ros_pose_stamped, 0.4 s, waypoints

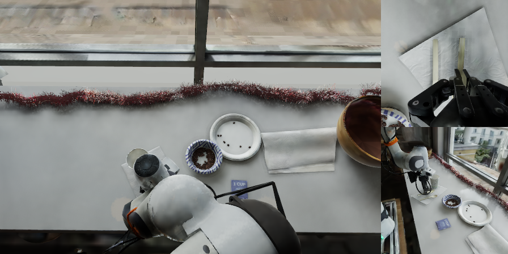R 315 190 37, 1 -1 -100, 1 100 -1, 10. Camera 82 81 1039, 46 -1 -89, -2 -100 0
pose: {position: {x: 0.3147, y: 0.1897, z: 0.0366}, orientation: {x: 0.005, y: 1.000, z: -0.004, w: 0.004}}
gripper: {position: 0.0096}

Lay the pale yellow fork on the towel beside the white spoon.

pose: {position: {x: 0.3203, y: 0.1982, z: 0.0199}, orientation: {x: 0.005, y: 1.000, z: 0.001, w: -0.001}}
gripper: {position: 0.0000}
